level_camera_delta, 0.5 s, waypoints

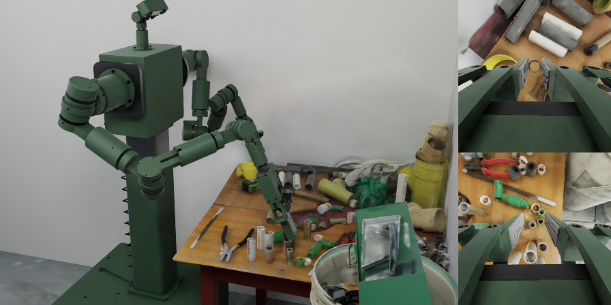R 189 768 1404, 40 91 -10, -22 0 -97, 39. L 139 785 2043, 38 91 14, 36 0 -93, 22. Camera 871, 0 34 94, 100 0 0

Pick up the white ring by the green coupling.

R514522489503496505502 L463504560500472500494
